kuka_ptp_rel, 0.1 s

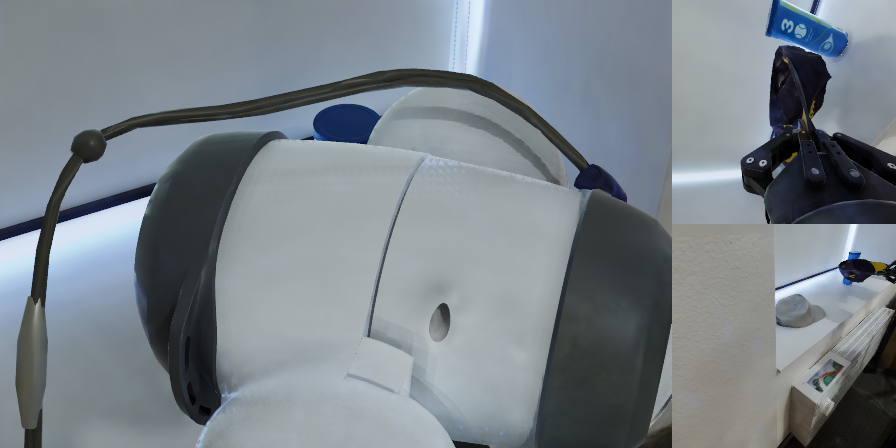R joints -36 28 -2 -127 115 118 101, 600 -235 151, 91 30 -27, -18 -29 -94, 6. Camera -123 -2 919, 73 -24 -64, -32 -95 0

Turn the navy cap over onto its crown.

PTP_REL {A1 1.24, A2 -0.59, A3 1.06, A4 0.08, A5 1.22, A6 2.71, A7 1.88}
GRIP(0.2)
